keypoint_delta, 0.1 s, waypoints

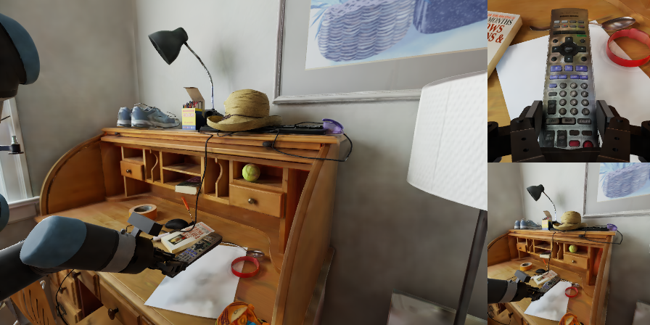R -178 359 474, 46 61 65, 82 0 -58, 45. Camera 444, 0 18 98, 100 -1 0

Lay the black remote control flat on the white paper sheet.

R504524496536500476469499522
